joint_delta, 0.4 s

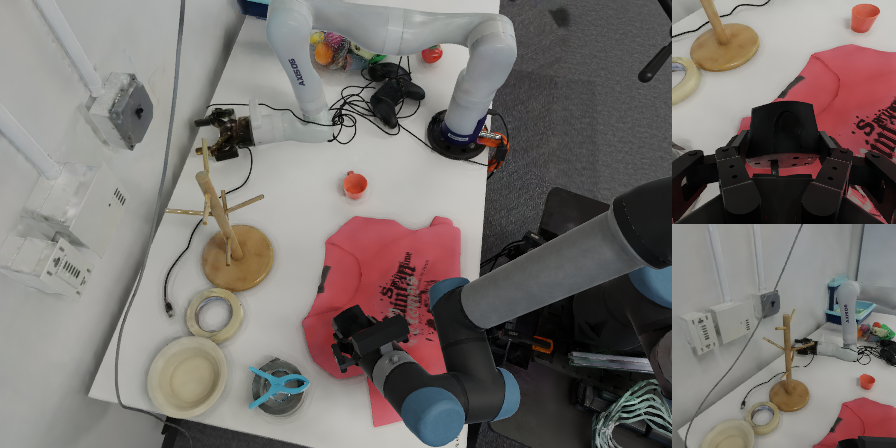R joints -159 -64 124 -170 -132 67, 515 166 115, 48 -53 -70, -78 -62 -8, 58. Camera 500 403 1026, 10 -44 -89, -98 -22 0

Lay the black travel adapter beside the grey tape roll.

R634583402571483561460
